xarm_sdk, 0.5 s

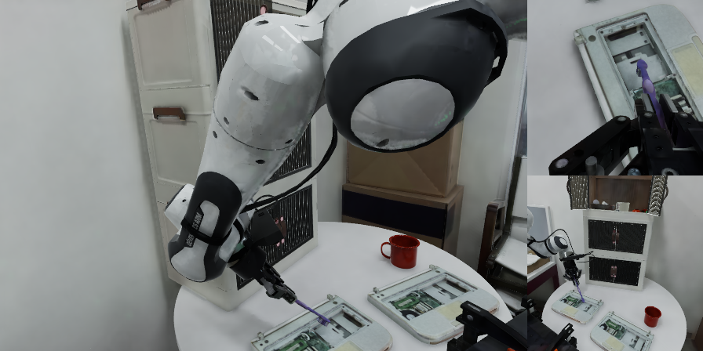R 528 142 125, -24 -59 -77, -93 36 1, 13. Camera 18 501 580, 82 -50 -26, -53 -84 -6
arm.set_servo_cartesian([528.3, 142.0, 124.8, 179.4, -39.6, -110.7])
arm.set_gripper_position(123)

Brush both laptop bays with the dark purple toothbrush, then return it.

arm.set_servo_cartesian([529.7, 141.2, 122.6, 179.8, -40.3, -110.9])
arm.set_gripper_position(2)
